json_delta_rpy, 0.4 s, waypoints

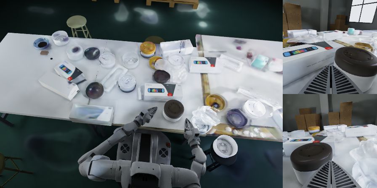R 473 -313 134, 95 16 -28, 14 -99 -7, 0. L 558 -63 124, 74 -61 -28, -62 -78 6, 1. Camera -112 25 1411, 53 3 -85, 10 -99 2

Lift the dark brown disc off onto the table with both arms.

{"right": {"position": {"x": 22.2, "y": -5.9, "z": -12.7}, "rotation": {"roll": 0.4, "pitch": -0.4, "yaw": -0.1}}, "left": {"position": {"x": 25.1, "y": -16.5, "z": -12.4}, "rotation": {"roll": -0.6, "pitch": -0.3, "yaw": -0.5}}}
